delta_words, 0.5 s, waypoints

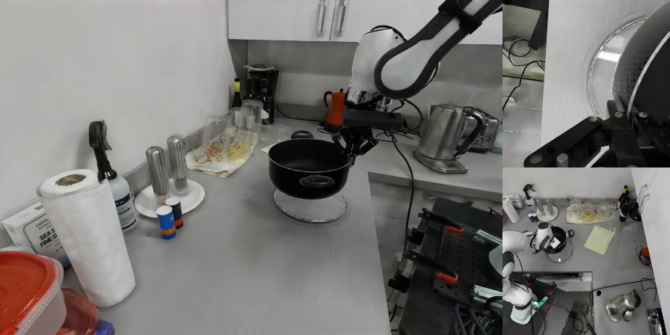R 295 323 640, 0 100 -1, -98 0 20, 4. Camera 501, 1 47 88, 100 -2 0

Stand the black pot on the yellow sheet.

R right 41 up 5 away 228 tipaway 1 tipleft 1 close 4
